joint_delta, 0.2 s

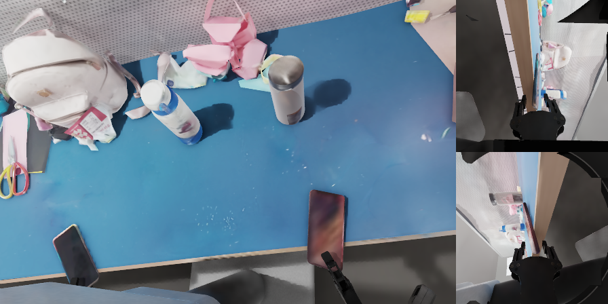R joints -53 21 4 -76 79 21 63, 136 -253 4, 84 51 -17, -15 -9 -98, 48. L joints 66 7 -7 -73 -102 8 -71, 22 336 4, 97 13 -19, 19 2 98, 49. Camera 155 -206 700, 29 25 -92, 8 -97 -24

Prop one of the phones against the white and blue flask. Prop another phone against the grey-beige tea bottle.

R496500501495501500498457 L503499500494500499503459
